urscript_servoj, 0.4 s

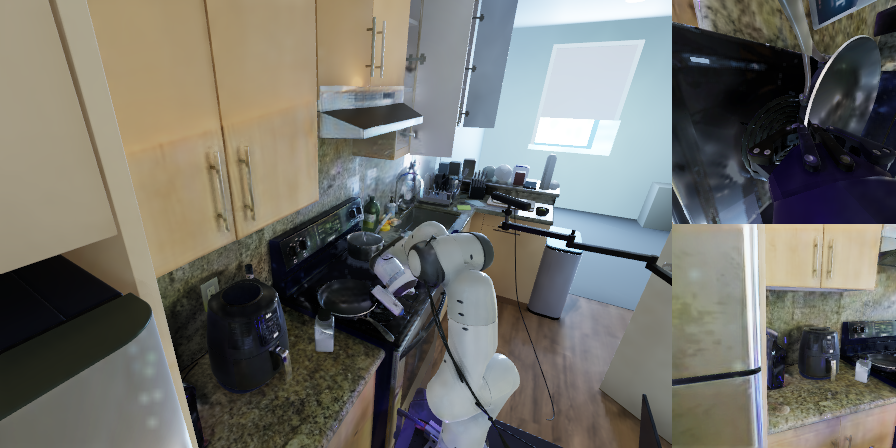R joints -37 13 -9 -130 66 154 -15, 437 -414 87, 54 -2 -84, 84 -1 54, 5. Camera 24 671 986, 44 -80 -40, -88 -48 0
servoj([-0.6481, 0.2238, -0.1629, -2.2736, 1.1596, 2.6808, -0.2568])
rq_move(240)

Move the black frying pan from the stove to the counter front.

servoj([-0.6377, 0.1260, -0.1905, -2.2829, 0.9861, 2.6324, -0.0877])
rq_move(254)
